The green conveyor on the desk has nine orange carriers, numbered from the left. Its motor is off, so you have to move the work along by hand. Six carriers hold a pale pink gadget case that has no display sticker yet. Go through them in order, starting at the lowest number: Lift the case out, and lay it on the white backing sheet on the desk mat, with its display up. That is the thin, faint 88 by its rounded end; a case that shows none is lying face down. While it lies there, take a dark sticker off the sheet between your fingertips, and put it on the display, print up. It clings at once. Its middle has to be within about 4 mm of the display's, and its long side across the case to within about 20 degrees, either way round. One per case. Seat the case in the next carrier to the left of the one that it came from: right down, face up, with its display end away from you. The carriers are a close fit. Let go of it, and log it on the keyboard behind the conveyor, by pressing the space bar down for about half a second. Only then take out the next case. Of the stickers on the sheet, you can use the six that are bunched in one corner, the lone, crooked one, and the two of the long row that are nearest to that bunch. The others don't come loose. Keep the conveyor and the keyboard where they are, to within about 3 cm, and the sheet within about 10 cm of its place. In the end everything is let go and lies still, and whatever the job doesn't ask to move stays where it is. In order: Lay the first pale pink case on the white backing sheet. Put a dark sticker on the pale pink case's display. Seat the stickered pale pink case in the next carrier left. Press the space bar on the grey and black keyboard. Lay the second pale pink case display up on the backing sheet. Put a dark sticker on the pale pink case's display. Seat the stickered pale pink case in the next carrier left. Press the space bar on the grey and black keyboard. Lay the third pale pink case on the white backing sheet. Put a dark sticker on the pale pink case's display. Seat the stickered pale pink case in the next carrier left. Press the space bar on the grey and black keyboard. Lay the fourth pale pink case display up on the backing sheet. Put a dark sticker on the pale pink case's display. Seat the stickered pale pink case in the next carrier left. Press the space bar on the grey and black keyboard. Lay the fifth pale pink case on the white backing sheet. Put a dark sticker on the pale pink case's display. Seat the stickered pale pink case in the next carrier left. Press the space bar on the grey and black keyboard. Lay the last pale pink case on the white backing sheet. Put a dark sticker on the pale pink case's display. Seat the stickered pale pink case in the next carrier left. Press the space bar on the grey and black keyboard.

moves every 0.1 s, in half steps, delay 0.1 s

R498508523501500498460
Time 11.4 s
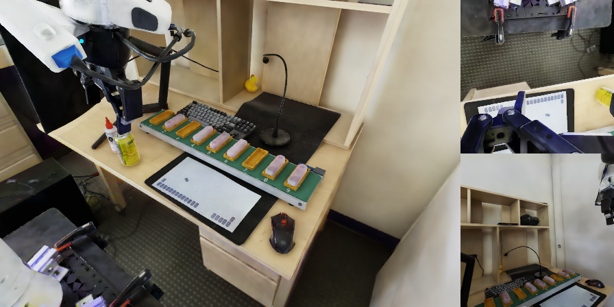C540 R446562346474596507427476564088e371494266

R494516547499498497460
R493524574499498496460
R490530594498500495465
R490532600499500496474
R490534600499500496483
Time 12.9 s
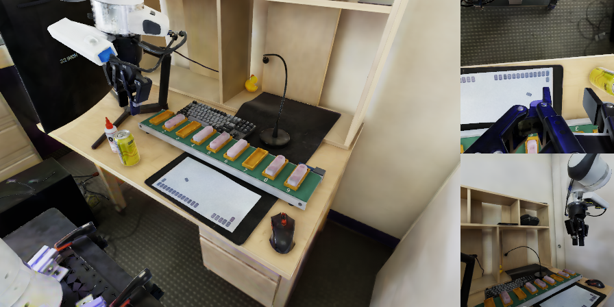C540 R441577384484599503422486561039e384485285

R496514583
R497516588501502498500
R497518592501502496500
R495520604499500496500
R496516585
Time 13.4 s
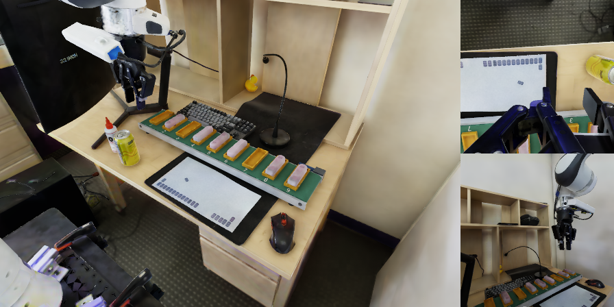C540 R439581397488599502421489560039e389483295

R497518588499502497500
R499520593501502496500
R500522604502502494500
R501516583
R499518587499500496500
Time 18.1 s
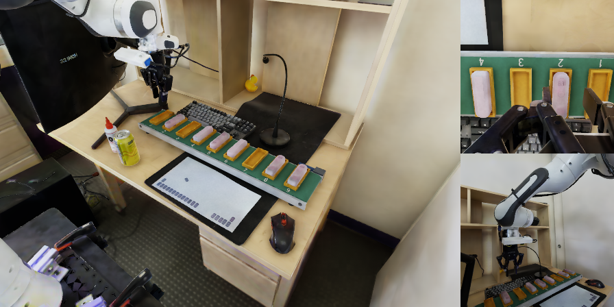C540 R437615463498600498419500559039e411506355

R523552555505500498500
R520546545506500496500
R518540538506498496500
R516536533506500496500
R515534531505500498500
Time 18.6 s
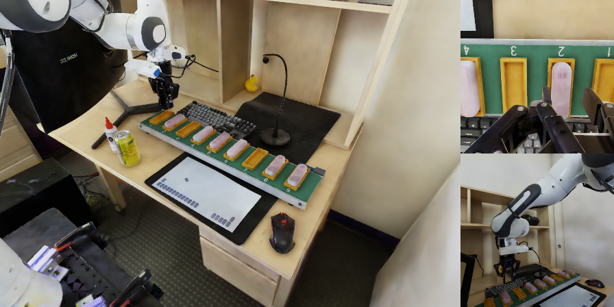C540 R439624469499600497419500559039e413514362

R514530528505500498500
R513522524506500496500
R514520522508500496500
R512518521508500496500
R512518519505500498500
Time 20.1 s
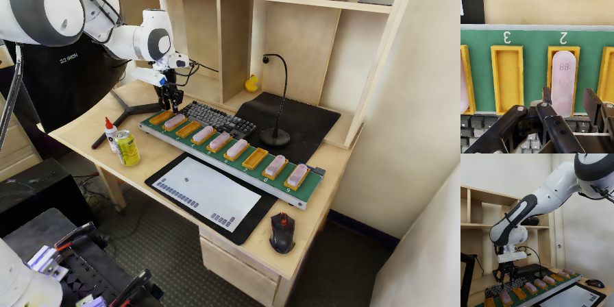C540 R442631474500600500419500559039e414520366

hold
R497500497
R497500497
R497500497
R497500497
R497500497
R497498497
R497498497
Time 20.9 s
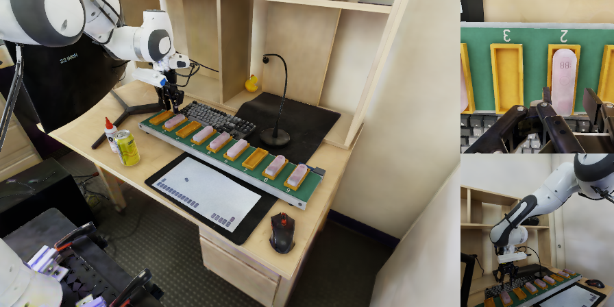C540 R442632474500600500419500559039e414520366

R499498497
hold
hold
R499496497
R499496497
R499496497
R499496497
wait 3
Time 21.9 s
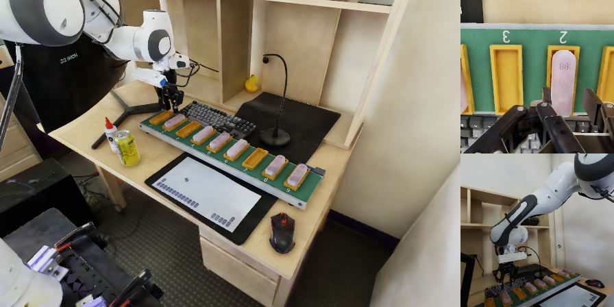C540 R442631473500600500419500559039e414520366

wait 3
R502518507
R502536511
R504550514
R505558517
R505550517
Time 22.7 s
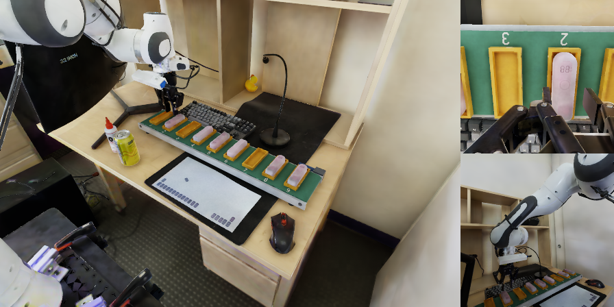C540 R441635473499600500419500559039e414521367

R505544517
R506536519
R506528519
R506526519
R506528519
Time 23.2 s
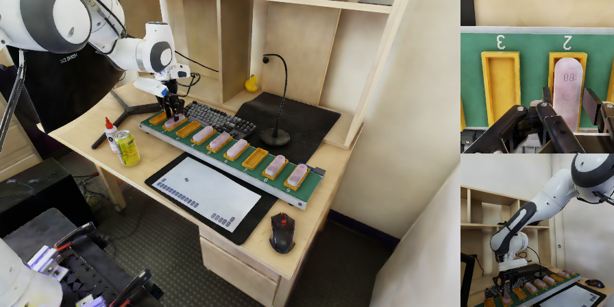C540 R441640473499600500419499559039e415523368

R506526519
R506528519
R506528519
R506526519
R506520519
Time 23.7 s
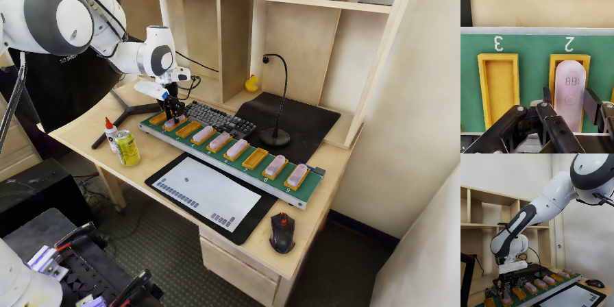C540 R441643473499600500419499559039e415525369

R506516519
R506512519
R508512520
R506512519
R506510519
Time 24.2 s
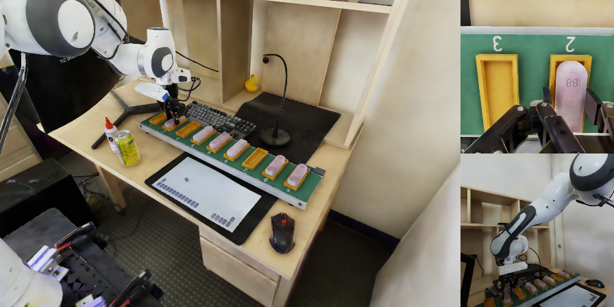C540 R441644473499600500419499559039e415526369

R505508515
R503504510
hold
hold
R500502494
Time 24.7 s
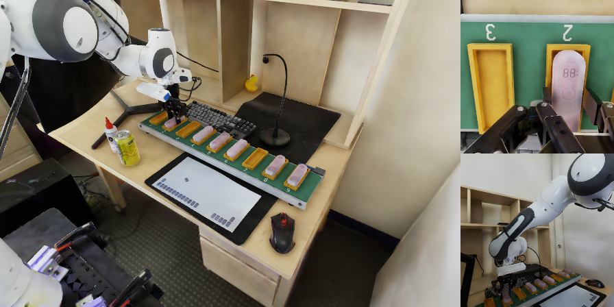C540 R442645476500600501419499559039e415528371

R501502492
R499502491
R499502491
R499502491
R500498494498500499460
R500496494498500499460
R498496493498500499463
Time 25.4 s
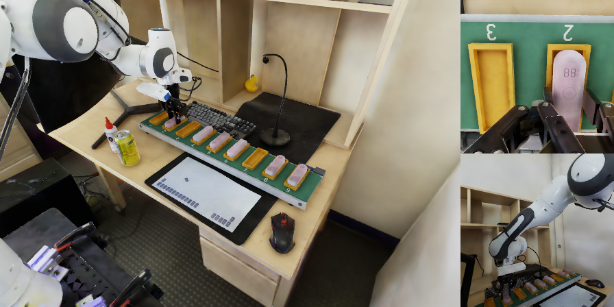C540 R443645476500600500419500559030e415528371

R495498496498500499470
R495496496498500499470
R495496496498500499470
R497498497
R497498497
R499482497
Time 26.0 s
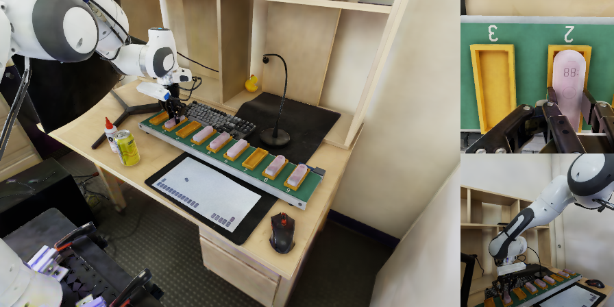C540 R442645476500600500419500559030e415527370

R497468497
R493446489500510500490
R490426482500518500490
R499424461500528500490
R510432442500534500490
R526454420502536501490
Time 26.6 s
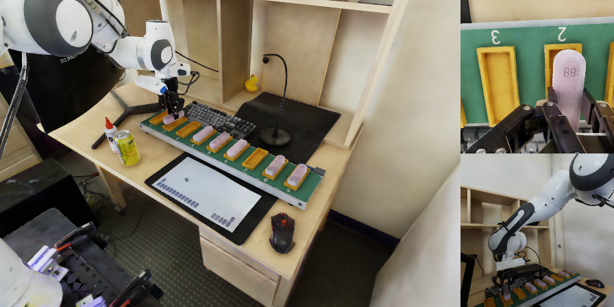C540 R443637474501600499425501566030e414523368

R536474404502538501490
R532484416504534501490
R533488416506534502490
R533490416508536503490
R539490414509538503490
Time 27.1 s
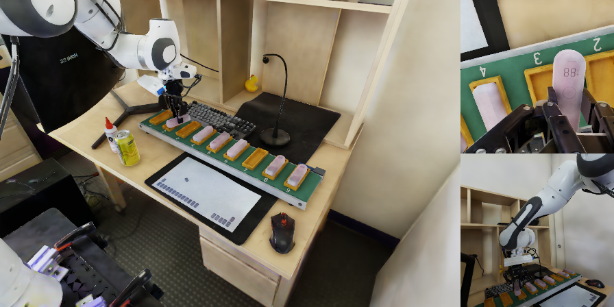C540 R451636460501600496440504580030e414515362

R542488409510540501490
R543488407510540501490
R541486406510540501490
R539486408510540501490
R538486409510540501490
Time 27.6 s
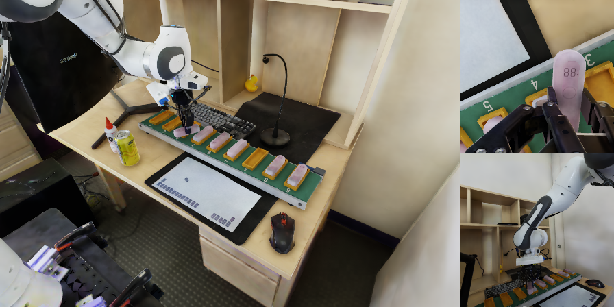C540 R461637444501600496459504591030e416509356

R538488409508540501490
R540488410508540501490
R539490412509540499490
R540490415511540500490
R539490414511540500490
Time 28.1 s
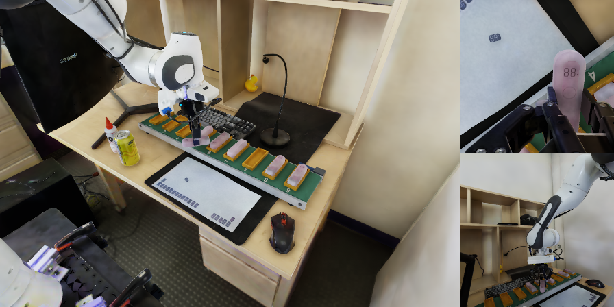C540 R471638428500600495481505598030e417504350

R539490414511540500490
R540490415509540499490
R540492415509540499490
R540496415509540499490
R537498418511540498490
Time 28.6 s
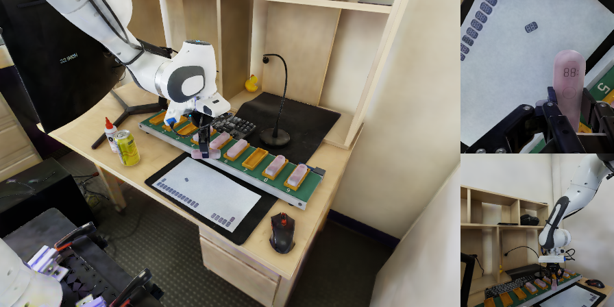C540 R481639412499600495504505600030e419501345

R537506418510540497490
R537510420510540497490
R537514420510540497490
R538518422510540497490
R538520422510540497490
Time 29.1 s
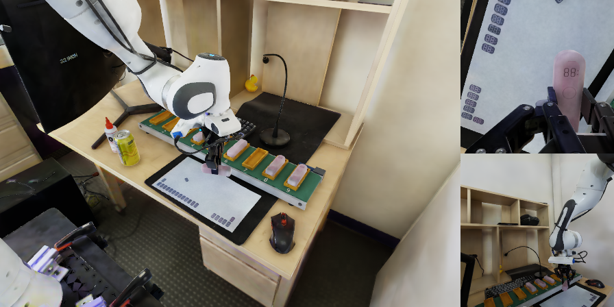C540 R490643397499600496527504596030e422500342

R540524423508540496490
R540526427508538496490
R538526435508536496490
R532524444506532496490
R525518460506524496490
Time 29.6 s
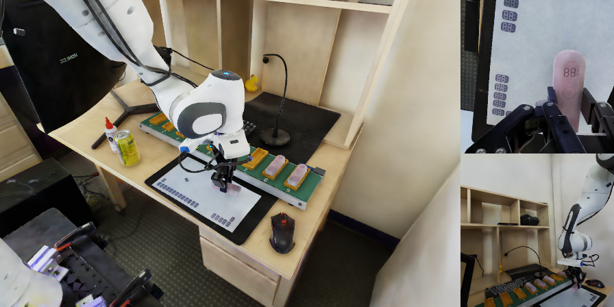C540 R497648383498600497546503589030e425501341

R519516471506520496490
R516516478506518496490
R515514480506516496490
R512510483506514494490
R510512489506510494490
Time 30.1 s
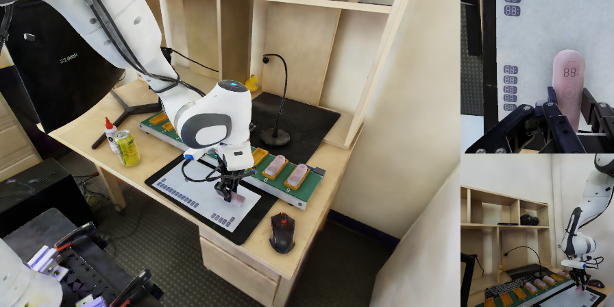C540 R500651378498600497553504585030e428503341

R507514492506508496490
R504514495506508496490
R505516498506506496490
R504518499506506496490
R506516500506504496490
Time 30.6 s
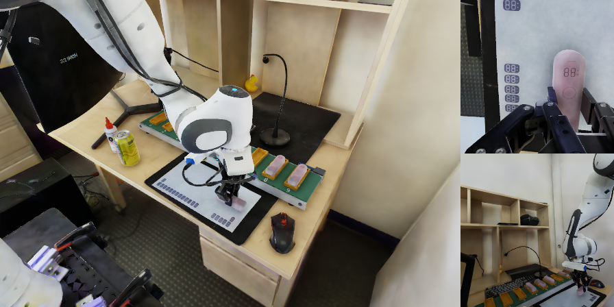C540 R500653376498600497555504584030e429504342

R506512502506504496490
R505506504508504496490
R506502506508504494490
R506500506508504494490
R507500505508504496490
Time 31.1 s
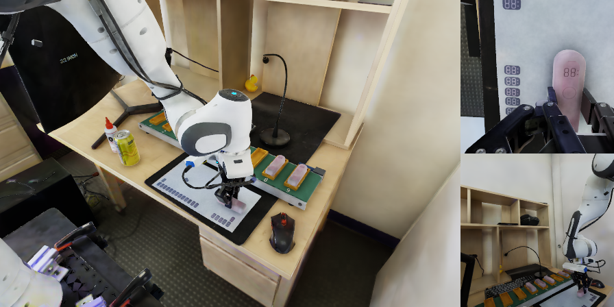C540 R500654377499600497555503583030e430505342

R502500501505502498490
hold
hold
R496498499
R496498499
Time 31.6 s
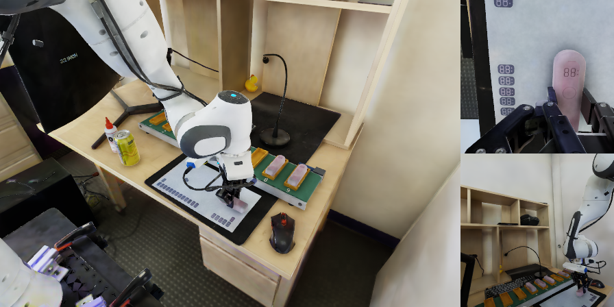C540 R501655377500600500556500583030e430505342

R496498499
R496498499
R496498499
R496498499
R496498499
R496498499
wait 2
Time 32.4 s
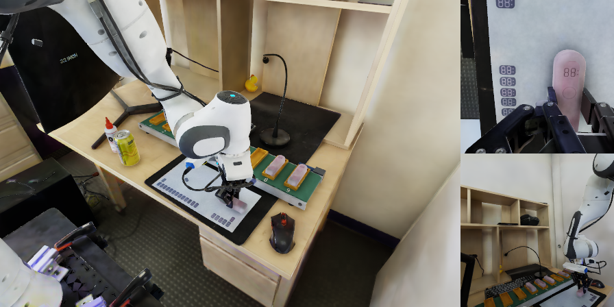C540 R501655377500600500556500583030e430504341

hold
hold
hold
R502496501500500500514
R502496501500500500507
R502494501500500500507
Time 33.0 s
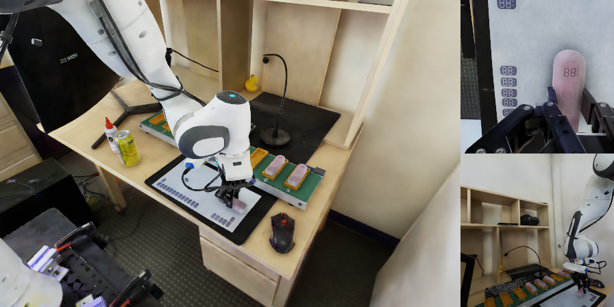C540 R500655377500600500556500583035e430504341

R502496501
R500482500
R499468497
R499450497
R496438494
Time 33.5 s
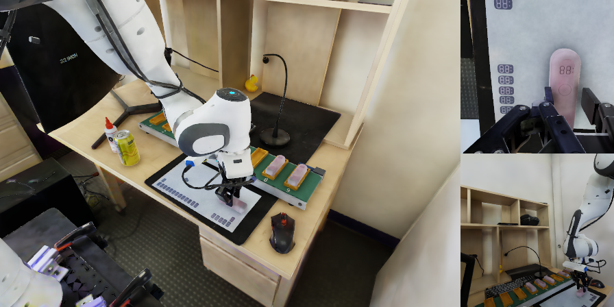C540 R501652378501600501556498583036e429503340

R494450492497472501500
R493468489496444501500
R492486487494408500500
R495498485493384502500
R496502488493370502500
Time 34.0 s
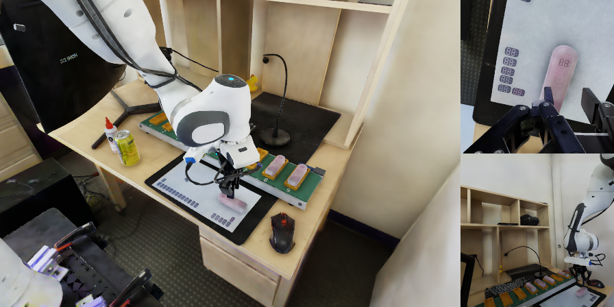C540 R501645378501600502521498598036e427499335

R500502489496362501500
R500500489496360501500
R501498492496358501500
R501498492496358501500
R501500492496358499500
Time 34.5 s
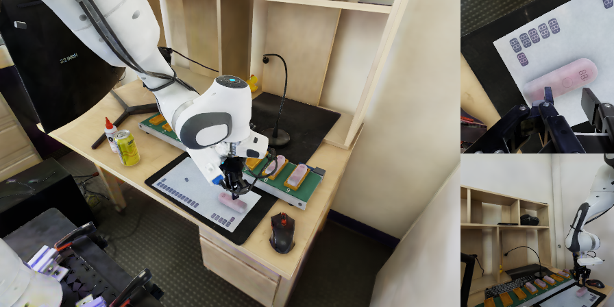C540 R500645378500600502437499578036e430499331

R501500492496358499500
R501500492496356499500
R501500492494356498500
R501500492494356498500
R501500492494372500500
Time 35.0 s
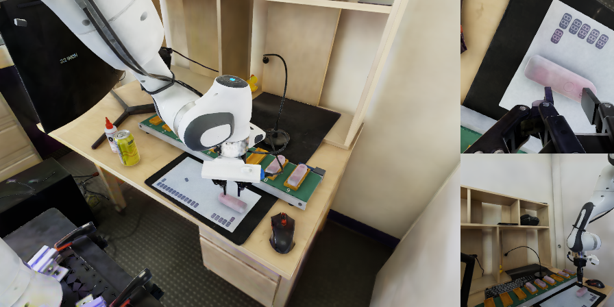C540 R501645378500600502400501496036e433499327

R501500492496388501500
R485502482496412501500
R468504472496430501500
R450506461496438501500
R439506455496442499500
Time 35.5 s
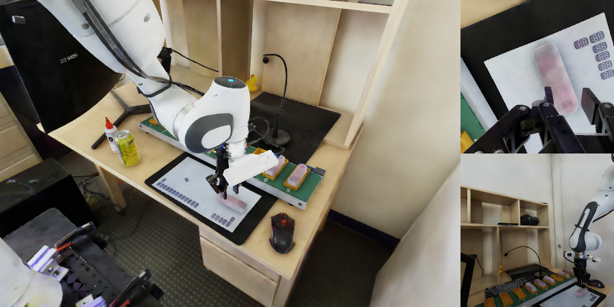C540 R497646375498600501419499442036e433498324

R439506457499444497500
R441508458499446496500
R460506469499462496500
R478518479499476496500
R493528489499486496500
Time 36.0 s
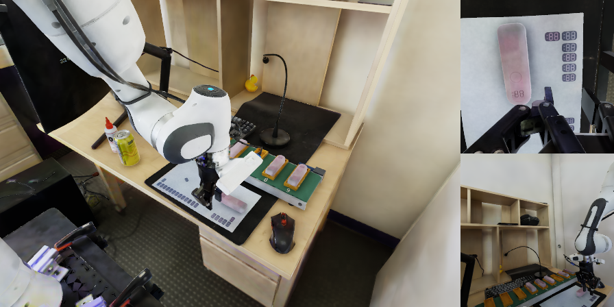C540 R486648369498600500439498421036e430495321

R502534494499490496500
R507540498499494496500
R511542500
R513540500
R511538504
